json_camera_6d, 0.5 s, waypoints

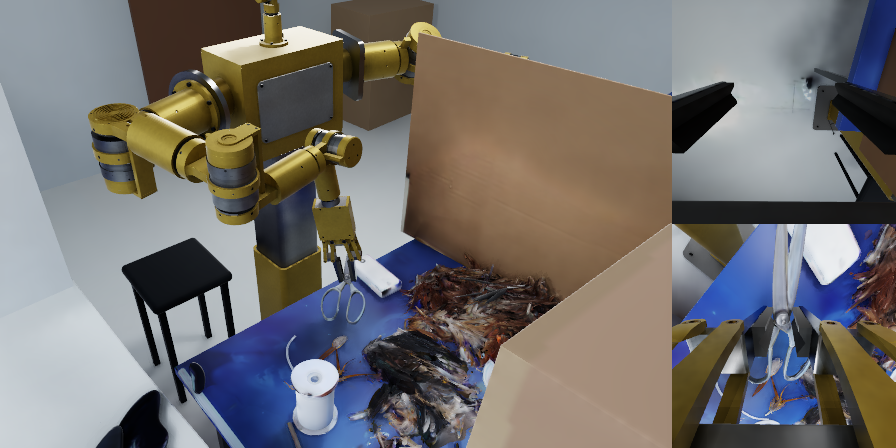R 27 127 1336, 17 78 60, 98 -7 -19, 19. L 481 -91 1591, 2 82 58, -74 40 -55, 91. Camera 966, 0 -83 -56
{"right": {"position": [0.027, 0.127, 1.336], "rotation": [0.107, -0.619, 0.778, 0.979, -0.071, -0.191], "gripper": 0.019}, "left": {"position": [0.481, -0.091, 1.591], "rotation": [0.676, 0.417, -0.607, -0.736, 0.400, -0.546], "gripper": 0.091}}

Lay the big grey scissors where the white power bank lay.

{"right": {"position": [0.145, 0.046, 1.460], "rotation": [-0.335, -0.636, 0.695, 0.884, -0.467, -0.001], "gripper": 0.000}, "left": {"position": [0.481, -0.091, 1.591], "rotation": [0.676, 0.417, -0.607, -0.737, 0.399, -0.546], "gripper": 0.091}}
